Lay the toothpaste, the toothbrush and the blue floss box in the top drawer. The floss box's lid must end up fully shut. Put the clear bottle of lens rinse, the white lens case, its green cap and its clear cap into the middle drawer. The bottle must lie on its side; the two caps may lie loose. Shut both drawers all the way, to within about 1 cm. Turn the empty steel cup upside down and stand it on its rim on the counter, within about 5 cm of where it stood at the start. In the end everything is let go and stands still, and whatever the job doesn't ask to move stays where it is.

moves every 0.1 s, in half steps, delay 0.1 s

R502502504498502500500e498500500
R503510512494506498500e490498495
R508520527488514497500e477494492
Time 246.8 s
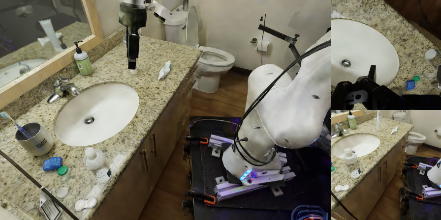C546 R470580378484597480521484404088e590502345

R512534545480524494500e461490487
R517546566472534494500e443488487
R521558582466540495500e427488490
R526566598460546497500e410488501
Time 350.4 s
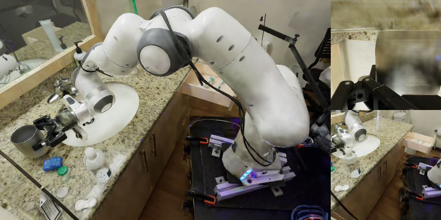C546 R376631338433494426574500433085e500548360

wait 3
R502486502
R504470504502500498490
R508452521506500495490
R513434533509500491490
R516440527509500493490
R521454514506498495490
R524476498504496494490
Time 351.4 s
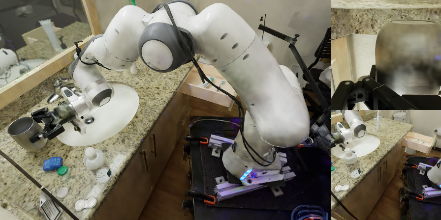C546 R374625343431497427573500431085e502545360

R527492490504496494490
R527498488504496494490
R525496490504496496490
R521490494
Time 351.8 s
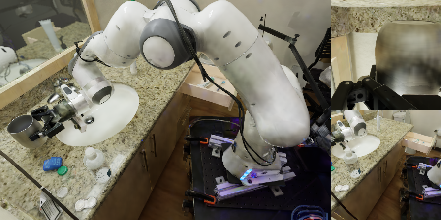C546 R375625343432498427573500432085e503543359

R514488497
R508490499
R504494500
hold
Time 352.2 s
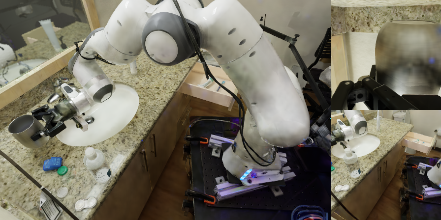C546 R377623342433500426574500433085e504540359

R498504502
R498504502
R496504502
R496504502
R496504502
R496502502
R496502502
R496502502
R496502502
R496502502
R496502502
R496502502
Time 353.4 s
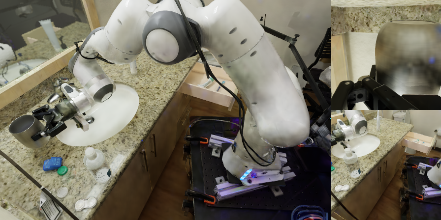C546 R378623342432500426574500432085e504540359

R496500502
R496498502
R496498502
hold
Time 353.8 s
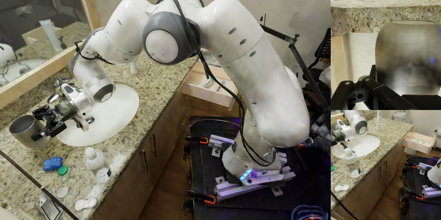C546 R377623342432500426574500432085e504540359

hold
hold
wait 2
R500498498481500482490
R500498498465500465490
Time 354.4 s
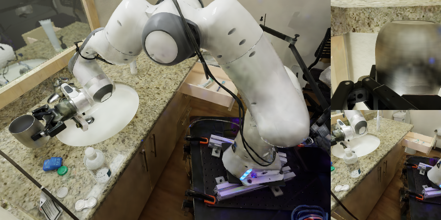C546 R377623342432500426574499432085e504540359

R500498498437500435490
R500498500417500411490
R500498500404500396490
R500498500399498389490
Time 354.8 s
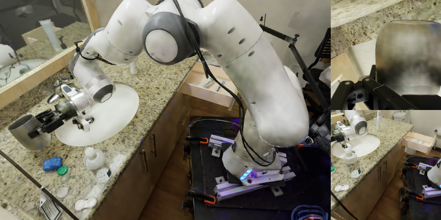C546 R377623342432499427567459439085e504541360

R500500500397498385490
R498502500397498383490
R498504500397498383490
R498504498397498383490
